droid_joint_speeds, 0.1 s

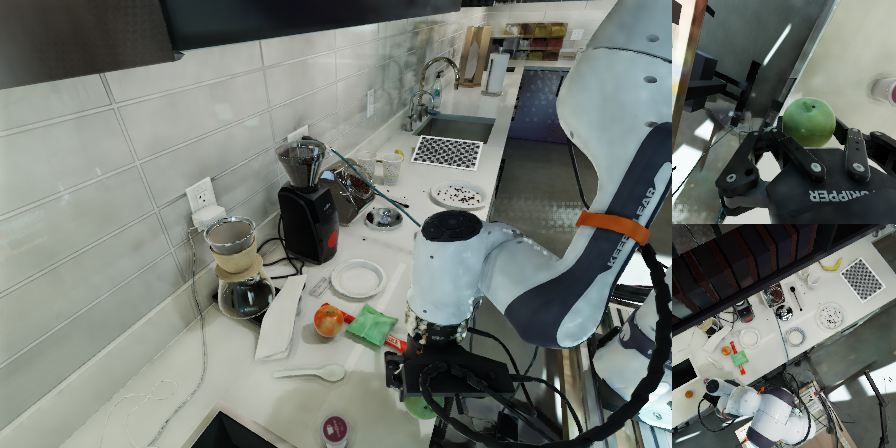R joints -29 11 57 -150 -13 156 105, 364 242 72, -3 7 -100, 90 43 0, 70. Camera 348 574 640, 39 -74 -55, -90 -44 -3

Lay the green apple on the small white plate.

[0.19, 0.00, -0.46, 0.09, -0.12, -0.10, -0.05, 0.37]
